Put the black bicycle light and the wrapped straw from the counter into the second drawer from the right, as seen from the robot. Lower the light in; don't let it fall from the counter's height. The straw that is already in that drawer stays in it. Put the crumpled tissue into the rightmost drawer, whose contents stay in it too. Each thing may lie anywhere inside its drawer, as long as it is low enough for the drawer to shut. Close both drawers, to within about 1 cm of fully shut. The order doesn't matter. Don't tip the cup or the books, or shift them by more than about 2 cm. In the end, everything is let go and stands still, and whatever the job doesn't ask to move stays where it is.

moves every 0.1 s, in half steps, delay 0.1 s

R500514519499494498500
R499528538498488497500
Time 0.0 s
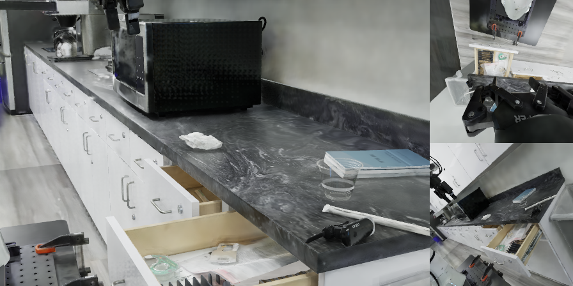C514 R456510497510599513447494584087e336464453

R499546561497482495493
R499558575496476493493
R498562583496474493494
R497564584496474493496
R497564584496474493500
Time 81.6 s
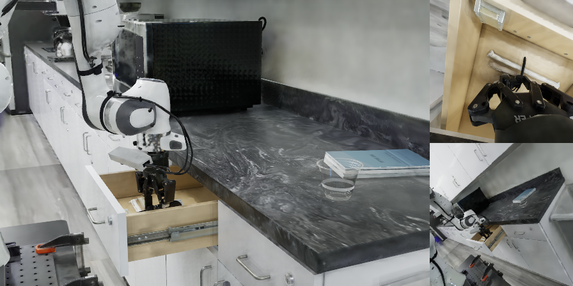C514 R457629582500600500430500572059e412473529

R501506497
hold
R500498496
R500496496
R501498495
R501498495
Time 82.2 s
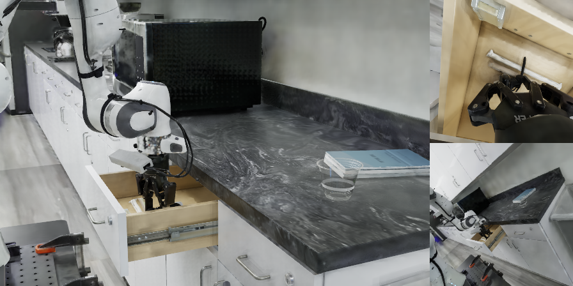C514 R457630583500600500430500572059e413474530

R501498495
R500498496
R498498497
R498498497
R498498497
R498498497
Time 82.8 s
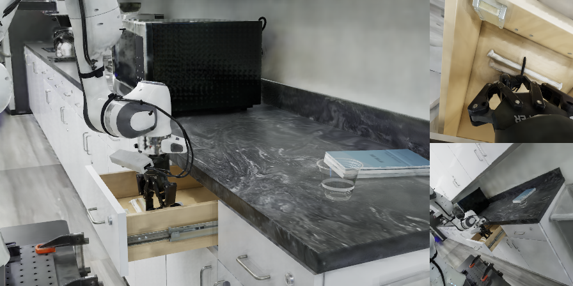C514 R457630582500600500431500572059e413474530

R498496497
R499496498
R499496498
R500496500
R500496500
R500496500
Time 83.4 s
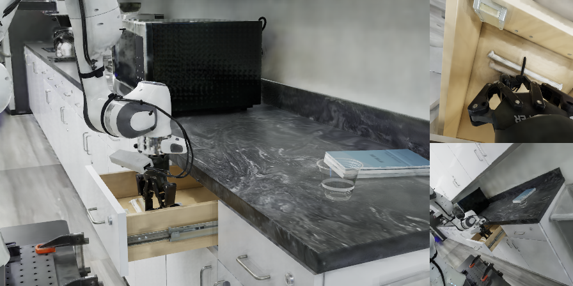C514 R457631582499600499431500572059e413474530

R500496500
hold
hold
hold
hold
hold
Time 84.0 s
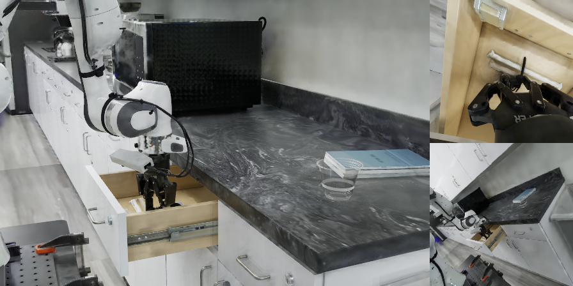C514 R457630582499600499431500572059e413474530

hold
hold
hold
hold
R499500498500500500523
R499500498500500500523
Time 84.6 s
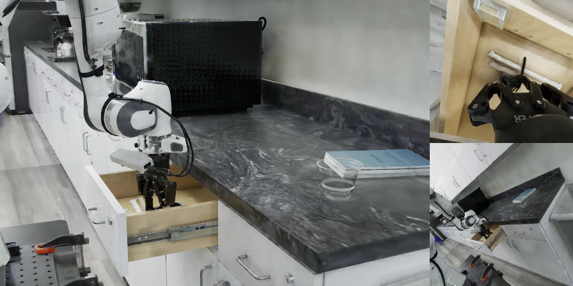C514 R457630582499600499430500572059e413474530

R499500498500500500523
R499500498500500500518
R499502498500500500509
hold
hold
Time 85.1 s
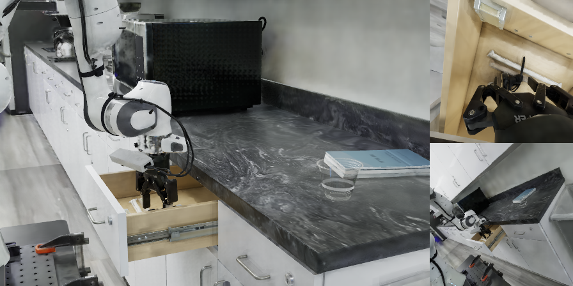C514 R457630582499600499430500572082e412473529

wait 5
R500476500
R500452500
R500424500
R498404497
R490396492498504501500
R483396487498506501500
R463394478496512500500
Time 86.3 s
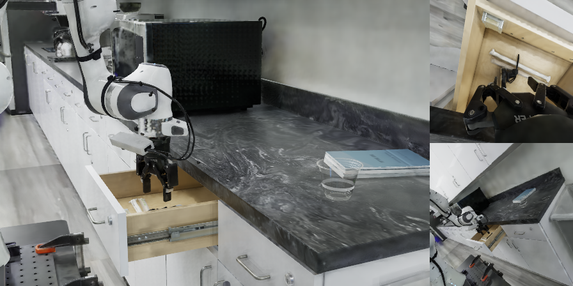C514 R457618583499600500431499572082e408466523

R447390474494518501500
R427408472493518500484
R414428470494518501484
R419450470495516499486
R419472470495516499480
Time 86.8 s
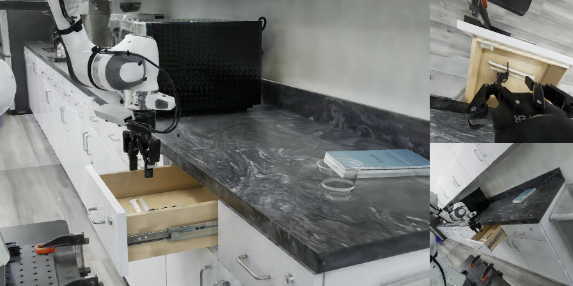C514 R446601581496600499437498578068e400456512

R417484471495516499484
R414492473495516499486
R437494480496512498500
R434494484498512497484
R431494486498512497484
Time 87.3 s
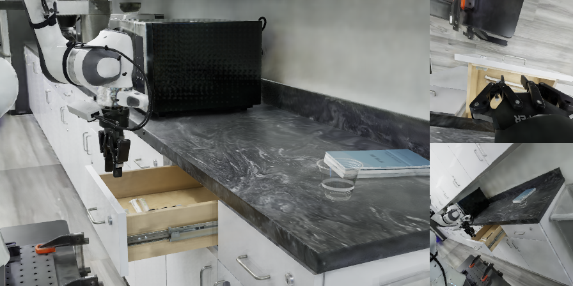C514 R428600576494600496444500583048e393452505

R422494486498514497486
R442494493500512496500
R443508495501512495487
R446524495501516495487
R457552498500518496475
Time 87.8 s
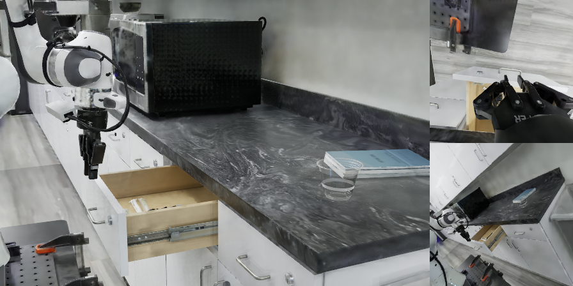C514 R415601572492600494450501586022e391451503

R469576502501518497485
R487570510501516497486
R511574519501514497488
R529574529503514493493
R548558541507512489492
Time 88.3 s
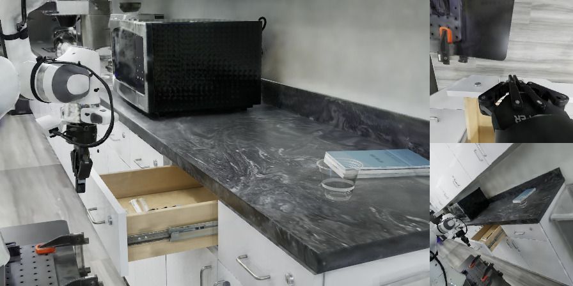C514 R411610570493600494455502589004e391453508

R562546549511508487500
R580530555513506483500
R591520558514506480500
R602514560514504477500
R605512563515502475500
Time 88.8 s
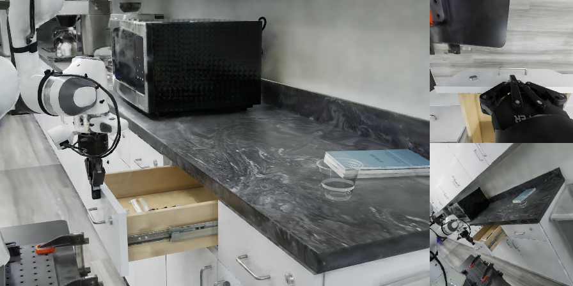C514 R421615575500600501459499591000e393457516

R612512566518502473500
R616510568518502473500
R616512568518502473500
R613512567518500473500
R614512569518500473500
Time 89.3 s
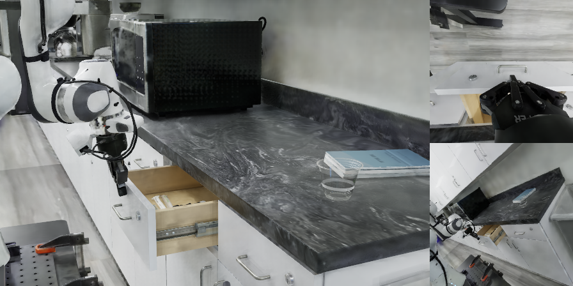C514 R437615582514598511459496591000e394460521

R614512569518500473500
R612512570517500474500
R614512569517500474500
R615510571518498473500
R608510568517498474500
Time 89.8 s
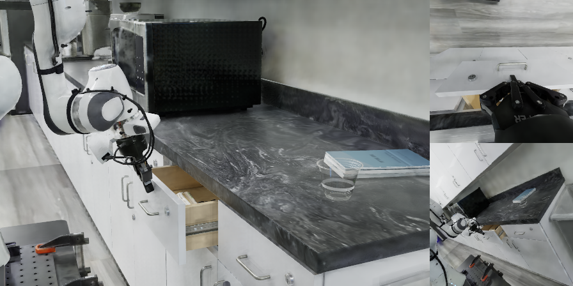C514 R454615589527594520460492591000e396466528

R605512565514496477500
R597512561510496482500
R576512552508496486500
R575510551505496490500
R576508548507496491500
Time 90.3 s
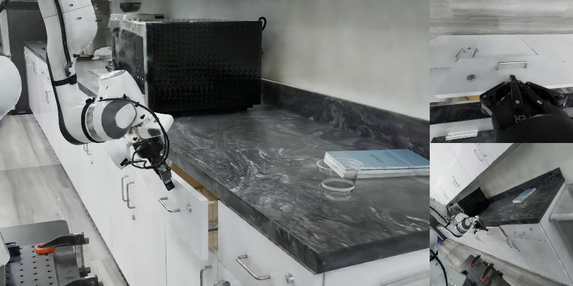C514 R466615595536590525460491591000e398472534

R573508547505496492500
R566508544504494495500
R553510538502494496500
R538514533501494497500
R532516530
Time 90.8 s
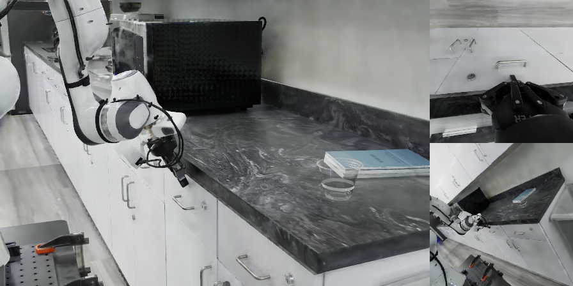C514 R475614599538589527460490591000e402475535

R538514533
R544514534
R547512535
R548510534502496496500
R547508532502496496500
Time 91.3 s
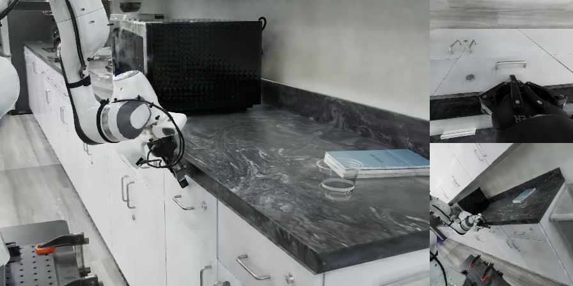C514 R475615600537589526459491591000e403475535

R549508531502496496500
R549506531503496493500
R549506531503496493500
R549506531503496493500
R549506531503496493500
R549506531503496493500
R528500520503496493516
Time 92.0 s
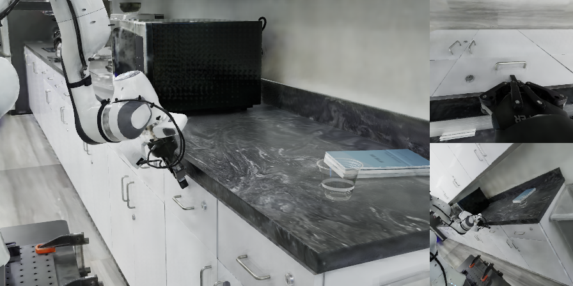C514 R475615600536590526459490591000e403475535

R507496512503496493516
R482484501503496493540
R457472491503496493535
R439466483502496496530
R419442474502498499540
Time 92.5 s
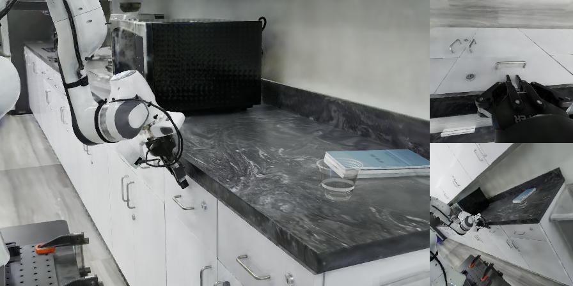C514 R472613599539588526458491590030e399473534

R412420466503500501540
R423418469503500501540
R431426471502500503538
R453452477500498504529
R474472483499498503520
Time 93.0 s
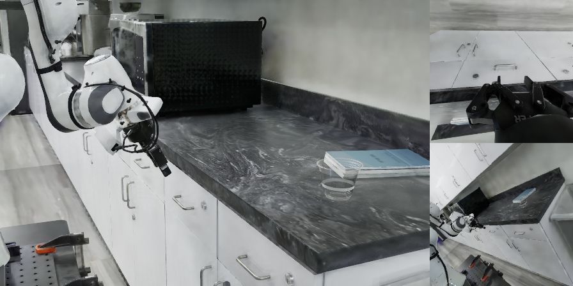C514 R459602595539588528458490590076e388465529

R490486492498498501510
R498494497
R499496503
R499496505
R499496505
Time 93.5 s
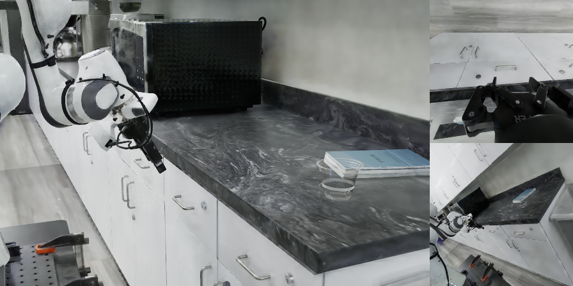C514 R458601593539588528458490590087e386463526

R500494507
R501496506
R501496506
R503498505
hold
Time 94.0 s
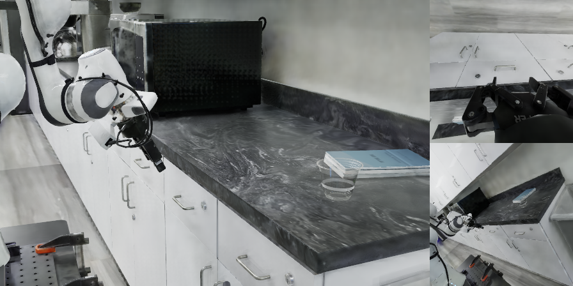C514 R458600594538588528457491590087e386462525

hold
hold
hold
hold
hold
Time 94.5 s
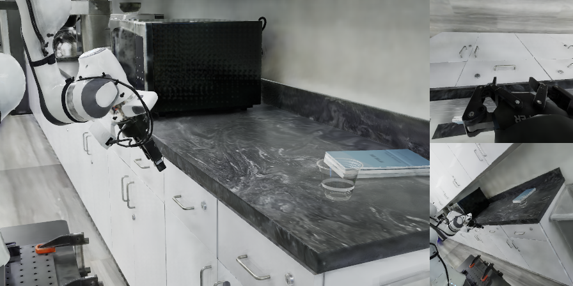C514 R458600594538588528457490590087e386462525

hold
hold
hold
hold
hold
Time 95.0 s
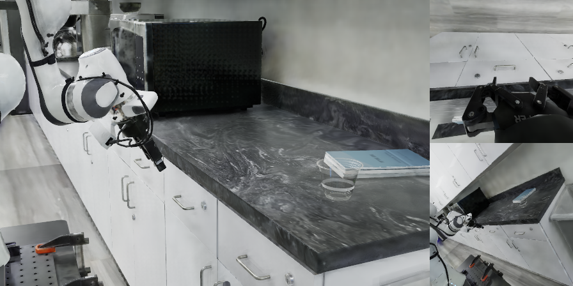C514 R458600594538588528457490590087e386462525

hold
hold
hold
hold
hold
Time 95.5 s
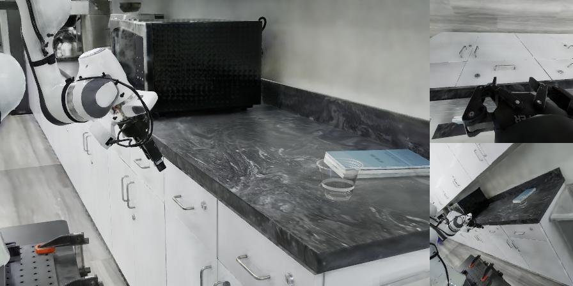C514 R458600594538588528457490590087e386462525

done
